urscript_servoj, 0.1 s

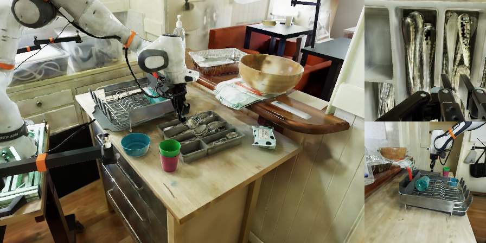R joints -9 29 -6 -100 -3 136 -20, 669 -186 110, 9 -11 -99, -13 98 -12, 13. Camera 314 -1074 684, 32 79 -52, 93 -37 1
servoj([-0.1566, 0.4978, -0.1045, -1.7453, -0.0472, 2.3724, -0.3510])
rq_move(216)

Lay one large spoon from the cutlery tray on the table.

servoj([-0.1455, 0.5413, -0.1024, -1.6901, -0.0585, 2.3671, -0.3470])
rq_move(217)
